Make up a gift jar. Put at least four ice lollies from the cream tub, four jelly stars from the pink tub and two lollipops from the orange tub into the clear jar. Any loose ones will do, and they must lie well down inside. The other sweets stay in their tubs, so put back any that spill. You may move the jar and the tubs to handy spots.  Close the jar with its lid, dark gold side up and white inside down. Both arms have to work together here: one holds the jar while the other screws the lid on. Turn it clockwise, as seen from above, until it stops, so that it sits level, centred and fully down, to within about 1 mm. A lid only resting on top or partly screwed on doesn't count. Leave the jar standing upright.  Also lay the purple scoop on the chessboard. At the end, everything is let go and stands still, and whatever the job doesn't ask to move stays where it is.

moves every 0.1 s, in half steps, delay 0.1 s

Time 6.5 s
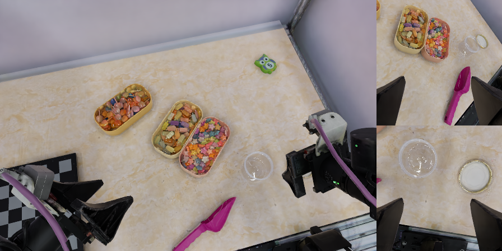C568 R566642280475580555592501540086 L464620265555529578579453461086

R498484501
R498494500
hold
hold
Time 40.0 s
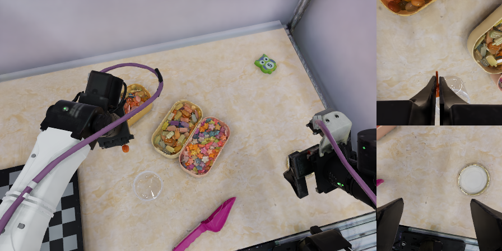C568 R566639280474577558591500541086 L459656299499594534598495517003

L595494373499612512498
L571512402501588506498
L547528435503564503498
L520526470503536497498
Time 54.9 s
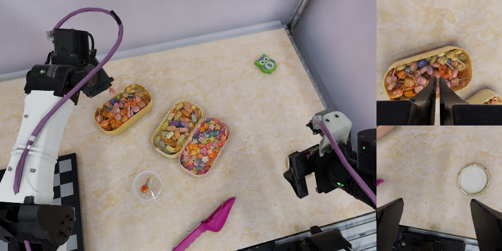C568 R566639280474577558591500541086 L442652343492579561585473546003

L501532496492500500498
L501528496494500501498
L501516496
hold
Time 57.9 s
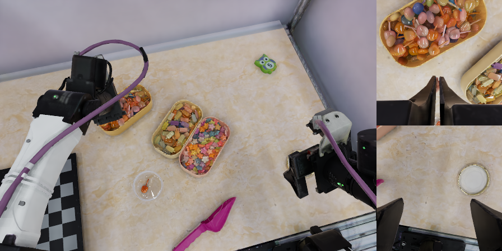C568 R566639280474577558591500541086 L453654319500586551597487521003

L578518352477576517498
L577522346475578519498
L575522339471576518498
L570520334470576520498
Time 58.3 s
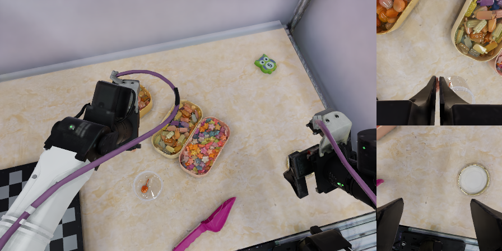C568 R566639280474577558591500541086 L466653299509589545599496487003

L549542368473558516498
L527566400474542512498
L505564439477524509498
L496552466483512504498
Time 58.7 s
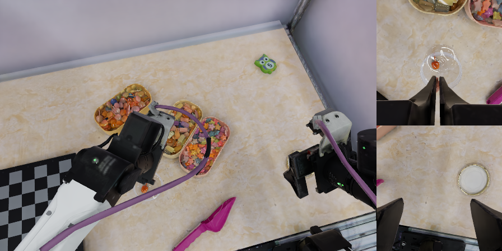C568 R566639280474577558591500541086 L475655281514593535592502460003

L500530484489508501498
L501526486490506500498
L500526484490506500498
L498526483488504499498
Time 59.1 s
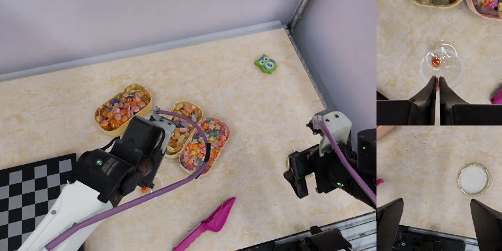C568 R566639280474577558591500541086 L475657280513593533591502458003

L500522484490504500498
L500516490492504500498
L500512492494502501498
L498510493494500501498
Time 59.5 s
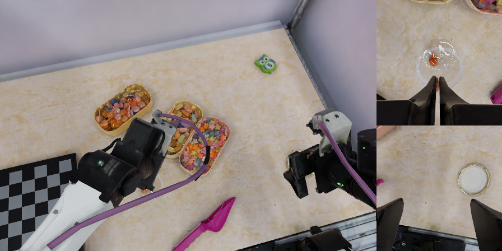C568 R566639280474577558591500541086 L475659278515594531590500456003

L497510495
L497510497
L495508497
L495506497
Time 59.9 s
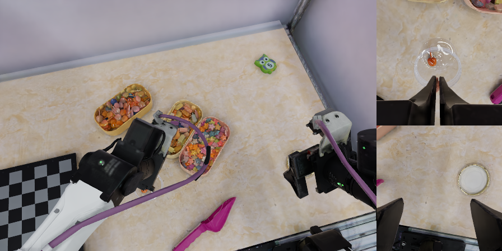C568 R566639280474577558591500541086 L476660278515594529589499455003

L496502499
hold
hold
hold
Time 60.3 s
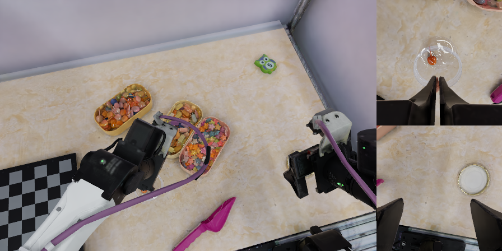C568 R566639280474577558591500541086 L475660277515595528589499455003

hold
L500516502
L500534502
L500552502
L502554507
L507546514507500498498
L510526519509500496498
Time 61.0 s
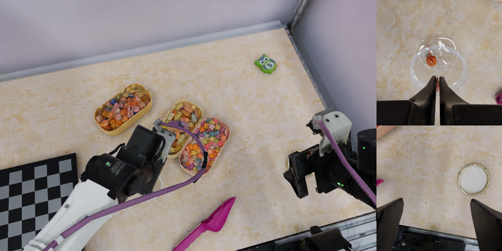C568 R566639280474577558591500541086 L474668275513596524590499456003

L509520521509500496498
L510518519509500496498
L506520516509500498498
L505522512507500498498
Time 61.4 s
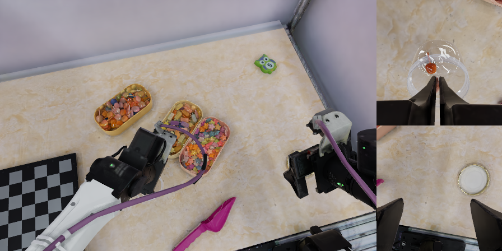C568 R566639280474577558591500541086 L474672276513596526590499456003

L505520512507500498498
L505518514507500498498
L505518514507500498498
L505512514506500499498
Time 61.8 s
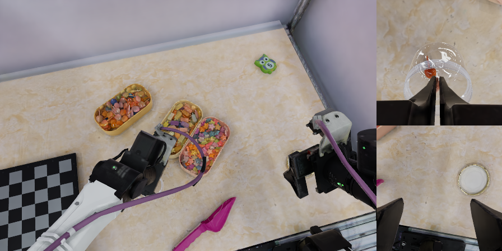C568 R566639280474577558591500541086 L474675276513596526590499456003

L505506514506500499514
L505502512506500499510
L505500512506500499508
L503498511
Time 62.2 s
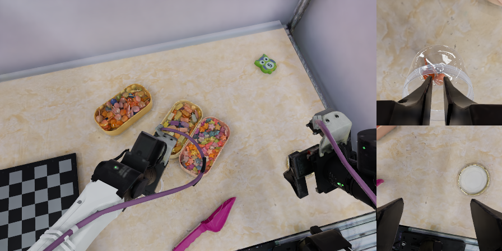C568 R566639280474577558591500541086 L474677276513596526590499456013

L504498509
L504500509
L502500507
hold
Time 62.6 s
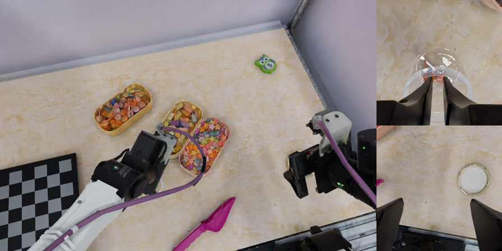C568 R566639280474577558591500541086 L475676277514595528590499456013

hold
hold
hold
hold
